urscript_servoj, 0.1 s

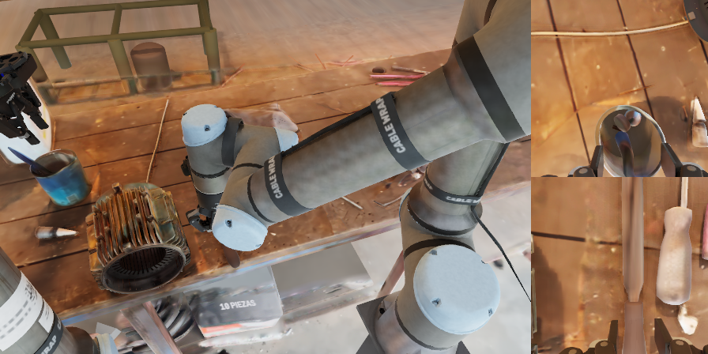R joints -29 -97 -128 -45 90 52, 325 -42 53, 0 0 -100, 15 -99 0, 35. L joints -76 -107 -89 -80 79 119, 602 310 206, -5 -21 -98, -97 26 0, 52. Camera -127 -3 715, 64 -21 -74, -30 -95 0
servoj([-0.5085, -1.6883, -2.2375, -0.7881, 1.5739, 0.9010]) # right
rq_move(153) # right
servoj([-1.3280, -1.8677, -1.5460, -1.3988, 1.3870, 2.0752]) # left
rq_move(103) # left

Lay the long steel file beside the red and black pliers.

servoj([-0.5094, -1.6422, -2.2089, -0.8589, 1.5739, 0.9002]) # right
rq_move(155) # right
